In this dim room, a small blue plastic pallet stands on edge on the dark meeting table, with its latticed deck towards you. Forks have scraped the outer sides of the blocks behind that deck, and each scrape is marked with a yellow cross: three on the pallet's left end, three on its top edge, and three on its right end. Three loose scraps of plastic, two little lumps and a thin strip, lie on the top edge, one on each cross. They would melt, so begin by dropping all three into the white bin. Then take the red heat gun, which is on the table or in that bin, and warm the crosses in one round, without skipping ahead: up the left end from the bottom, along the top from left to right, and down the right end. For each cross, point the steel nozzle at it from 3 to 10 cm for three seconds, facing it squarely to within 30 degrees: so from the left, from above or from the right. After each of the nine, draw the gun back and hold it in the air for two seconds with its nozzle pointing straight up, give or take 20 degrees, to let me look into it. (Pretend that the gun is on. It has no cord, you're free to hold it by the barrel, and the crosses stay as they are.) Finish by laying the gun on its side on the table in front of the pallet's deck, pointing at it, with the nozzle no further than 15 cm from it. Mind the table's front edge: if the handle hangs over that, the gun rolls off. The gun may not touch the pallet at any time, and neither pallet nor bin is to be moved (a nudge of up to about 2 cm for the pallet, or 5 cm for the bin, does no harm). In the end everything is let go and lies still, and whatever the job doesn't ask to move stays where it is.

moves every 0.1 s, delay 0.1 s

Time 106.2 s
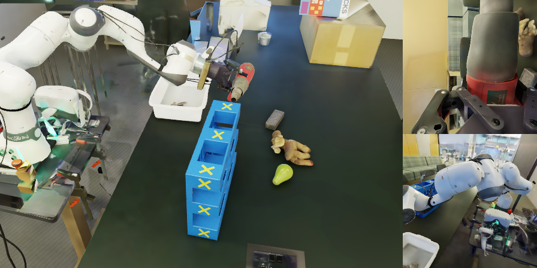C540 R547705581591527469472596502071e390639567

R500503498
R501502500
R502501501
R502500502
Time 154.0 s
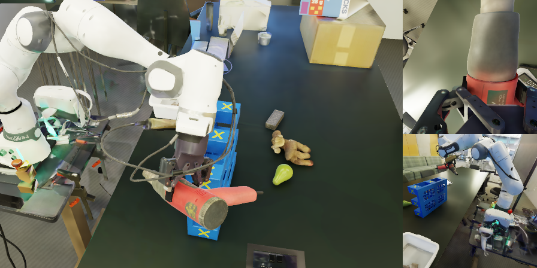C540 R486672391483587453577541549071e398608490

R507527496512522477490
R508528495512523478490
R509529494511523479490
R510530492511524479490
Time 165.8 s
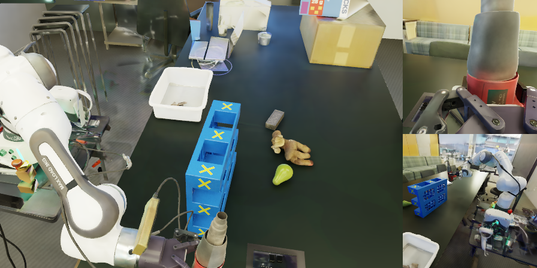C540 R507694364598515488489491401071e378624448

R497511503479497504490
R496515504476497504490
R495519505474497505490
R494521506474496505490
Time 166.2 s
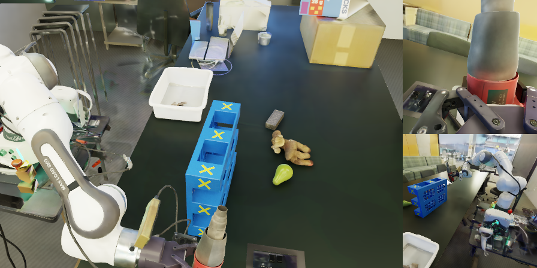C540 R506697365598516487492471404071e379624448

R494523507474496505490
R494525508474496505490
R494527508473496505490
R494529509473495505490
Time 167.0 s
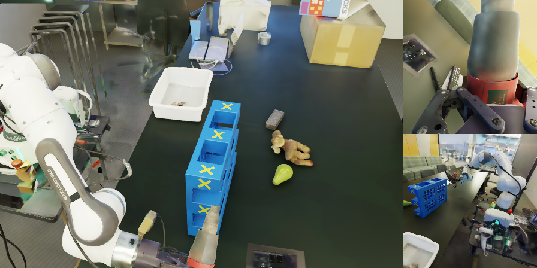C540 R501712369596522485505428431071e380625449

R495539511473493504490
R495540512473493503490
R496538512475492503490
R499529509481494501490
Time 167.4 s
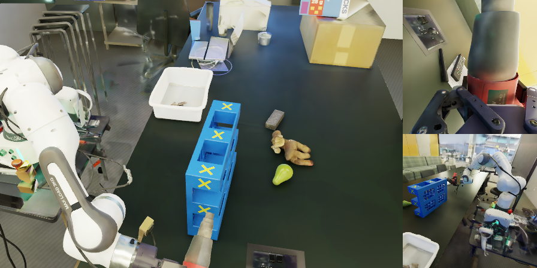C540 R498723372595525483514414451071e381627449

R499525508483494501490
R501521507485495500490
R501519507486495500490
R501518507488495499490
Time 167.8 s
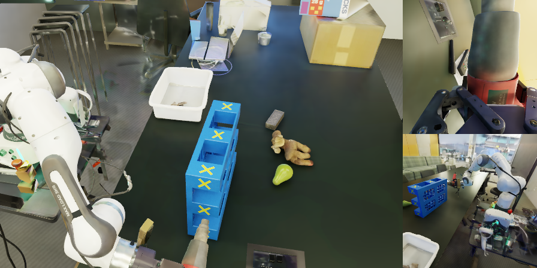C540 R496730374595526482519408466071e382630448

R502516507490495499490
R503514506491496499490
R503513506492496499490
R503512506492496498490
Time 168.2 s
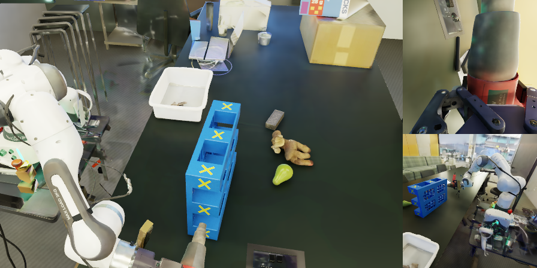C540 R494734375595527482522406474071e383631448

R503512506493496498490
R503512506493496498490
R504509505495497498490
R505507504496497498490
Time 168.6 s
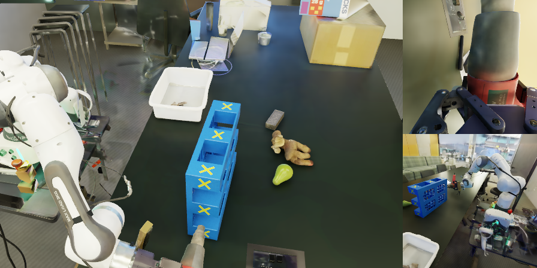C540 R494737375595527482524405480071e383632448

R506504504497497497490
R506503504498497497490
R505503503498497497490
R505504503498497497490
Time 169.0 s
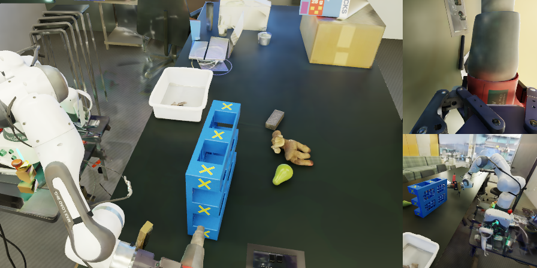C540 R494737376595527482524405481071e384632448

R505504503498498498490
R504504501
R503502499
R503500497
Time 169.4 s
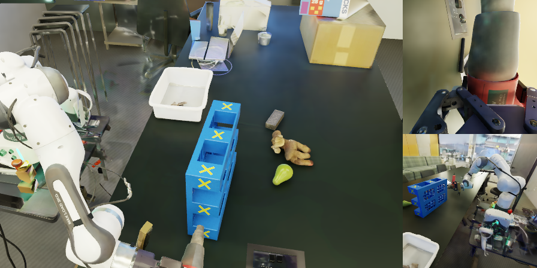C540 R494738377595525484523404483071e384633448

R503499497
R502499498
hold
hold
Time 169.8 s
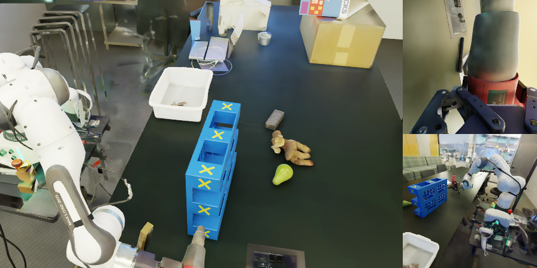C540 R495738376596525484522404483071e384634448

hold
hold
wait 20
R503495498505501499490
R506491496510501497490
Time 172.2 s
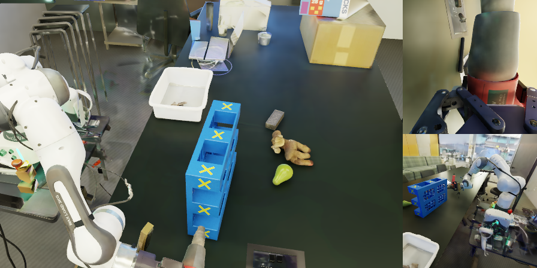C540 R495738376595525484522404483071e384634448

R510485493516503495490
R513480490521503494490
R514479488524503493490
R514478486526503493490
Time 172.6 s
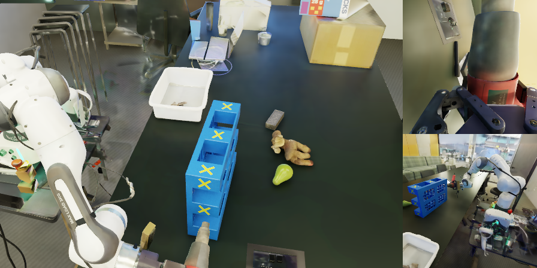C540 R498734375596523484517407467071e384634448

R514480485526504493490
R513482485527504493490
R513485486527503493490
R513487486527503493490
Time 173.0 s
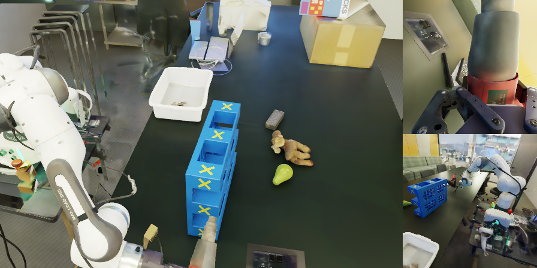C540 R502727372597521486509418443071e384635447

R512488486527503493490
R512489486528503493490
R512490487528503493490
R511490487528503492490
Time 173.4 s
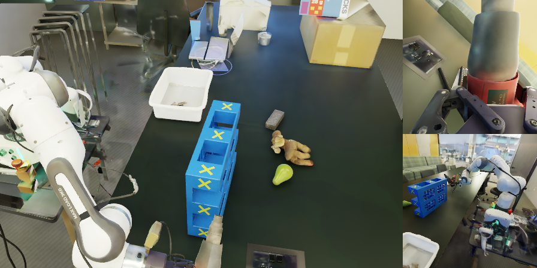C540 R506722370598518488502437422071e383636447

R510491488527502492490
R509492489527502493490
R508493490528501493490
R508493491528501492490
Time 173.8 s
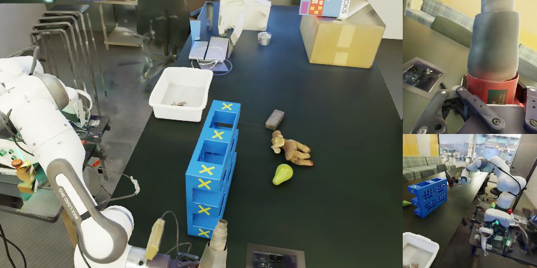C540 R509718367598516490496461408071e383639446

R506495493524500493490
R504497495520500493490
R502499496513499495490
R501500498508499495490
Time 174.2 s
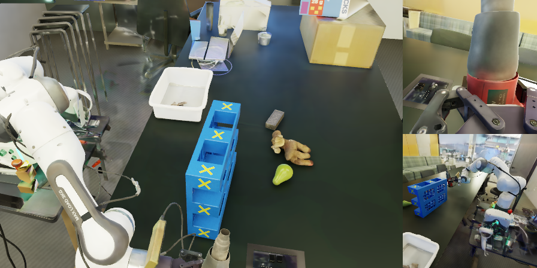C540 R510717366599514490493483402071e383641445

R501500498504498496490
R501500499502498496490
R501499499502498496490
R501499500501498496490
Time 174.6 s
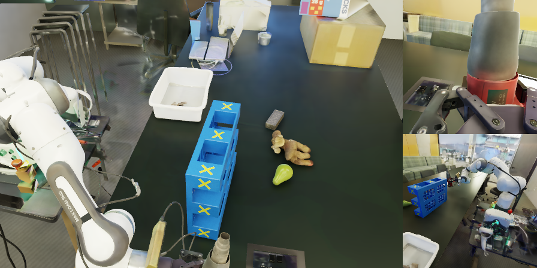C540 R510717366599513490492487401071e383642445

R500500499501498497490
hold
hold
hold
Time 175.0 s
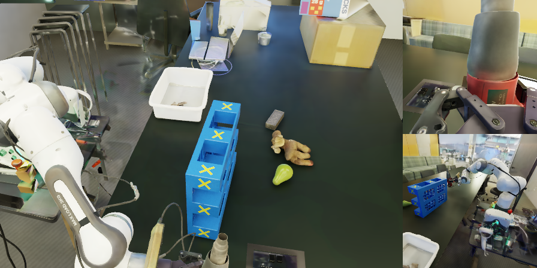C540 R510717365599511492493488401071e383644444

R502499501
R501499502
hold
hold
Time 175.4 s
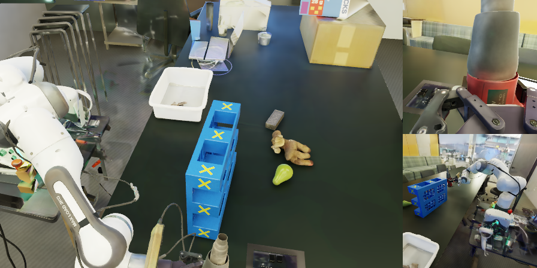C540 R511717365599510492494488401071e383645444

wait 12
R499501501496500503490
R499501501492501505490
R498502501485501508490
R497503502480502511490
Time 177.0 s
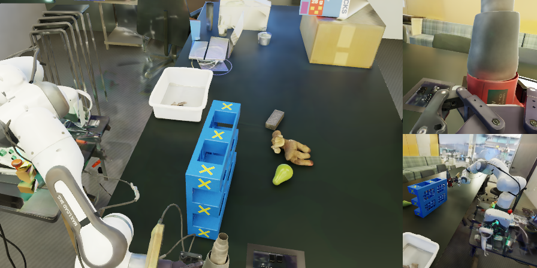C540 R511718365599512492494485401071e383644445

R495505503477502513490
R494506504476502514490
R492507505475501514490
R491508505475501514490
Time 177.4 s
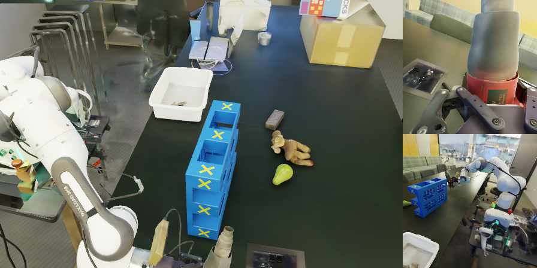C540 R510720366597522489497463407071e385641447

R489509505476500514490
R488510505476500514490
R488511505476499515490
R488511505476499515490
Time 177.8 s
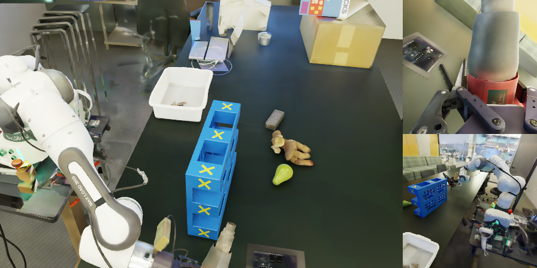C540 R508724367593532484505443418071e387637450

R488512506477498516490
R488512507477497516490
R487513507477496516490
R486513507477496516490
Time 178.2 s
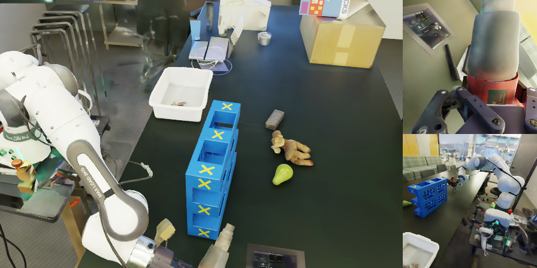C540 R505729369588542479518428433071e389634453

R486514508478495517490
R486515508478495517490
R486515509479494518490
R486516509479493518490
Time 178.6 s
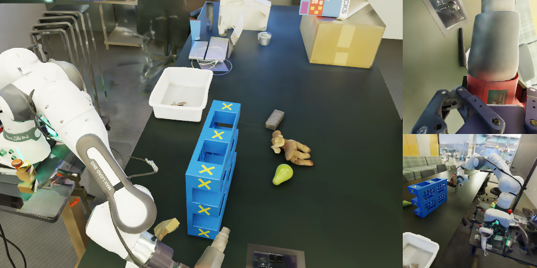C540 R501734371582551474534420451071e392633456

R485516509479492518490
R485517509480491518490
R484518509480491519490
R484518508481491518490
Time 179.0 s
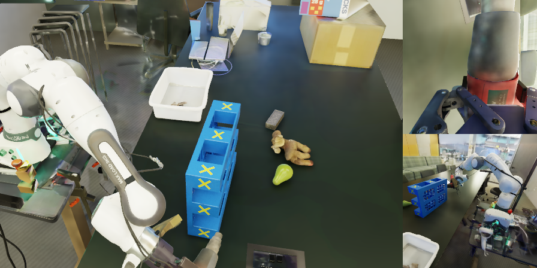C540 R498739373575559470552420470071e396633460

R488514506485493514490
R490513505488494513490
R491513504489495511490
R491513503489495511490
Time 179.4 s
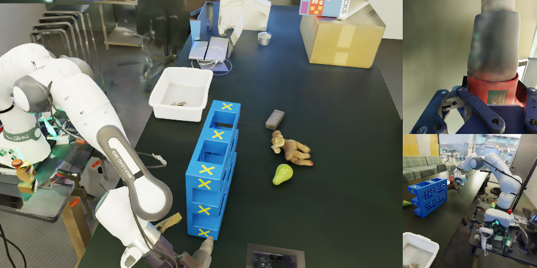C540 R494743375569565467564425484071e398633464

R492513503490494511490
R494511502492495509490
R494511502492495509490
R494511501492495509490
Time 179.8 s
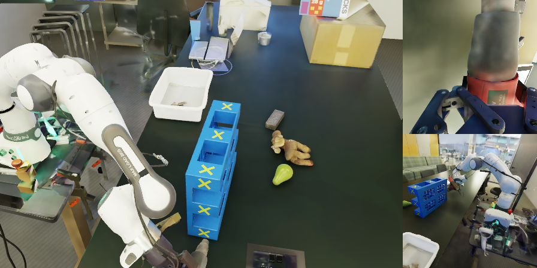C540 R492746376565568466570429491071e400634465

R494511501492495509490
R495509501493496507490
R497507501494497506490
R498505500495498504490
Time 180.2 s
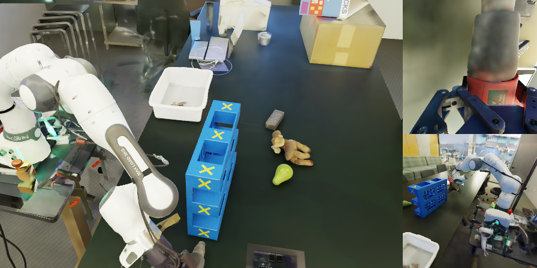C540 R491748377563570465573432496071e400634466

R498504499496499504490
R498503499497499503490
R498503499497499503490
R499503499497499503490
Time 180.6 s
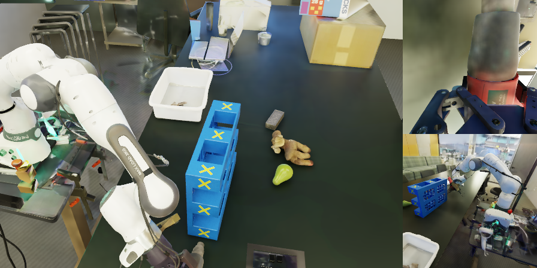C540 R491748377562570465574433498071e401635467

R500503499
R501502499
R502501499
R502499497
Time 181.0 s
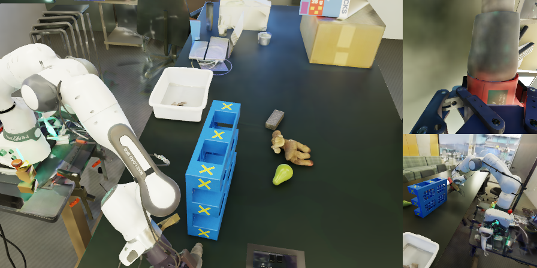C540 R490749378560571464576435500071e401635467

R502499497
R502499497
R502500498
hold
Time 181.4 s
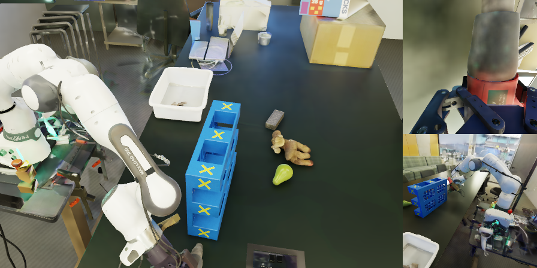C540 R491749377560571464576435501071e401635467

hold
hold
hold
hold
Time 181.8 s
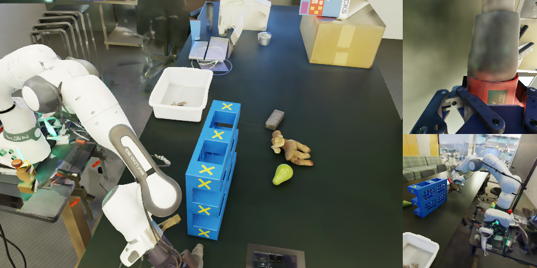C540 R491749377561571463576435501071e401636467

hold
hold
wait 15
R501494501503502496490
R503490503506504493490
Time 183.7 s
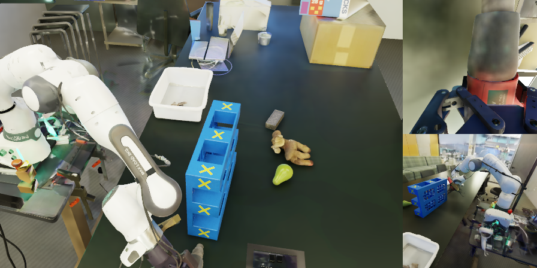C540 R491749377560571463576435500071e401636467

R506481505511507488490
R509473507515509483490
R511468509517509481490
R509465511519509480490
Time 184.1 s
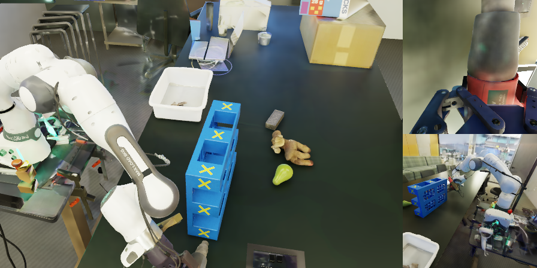C540 R493746376564568465569429489071e400634465

R507466513520509480490
R506467515521509480490
R506468517522508480490
R506469517522508480490
